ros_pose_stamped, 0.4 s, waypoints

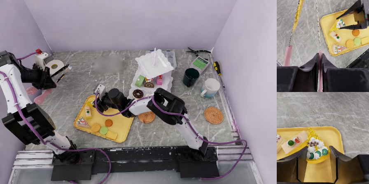R 287 219 61, 37 89 -29, 92 -38 0, 44. L 279 376 257, 46 -52 -72, -60 -78 17, 5. Camera -192 7 941, 52 -3 -85, -3 -100 2
right_pose: {position: {x: 0.2873, y: 0.2185, z: 0.0608}, orientation: {x: -0.668, y: -0.444, z: -0.496, w: 0.333}}
right_gripper: {position: 0.0442}
left_pose: {position: {x: 0.2787, y: 0.3760, z: 0.2571}, orientation: {x: 0.887, y: -0.267, z: 0.321, w: 0.195}}
left_gripper: {position: 0.0052}

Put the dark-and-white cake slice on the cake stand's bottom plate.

right_pose: {position: {x: 0.1900, y: 0.0613, z: 0.1014}, orientation: {x: -0.639, y: -0.566, z: -0.386, w: 0.349}}
right_gripper: {position: 0.0000}
left_pose: {position: {x: 0.2787, y: 0.3760, z: 0.2571}, orientation: {x: 0.887, y: -0.268, z: 0.321, w: 0.195}}
left_gripper: {position: 0.0000}
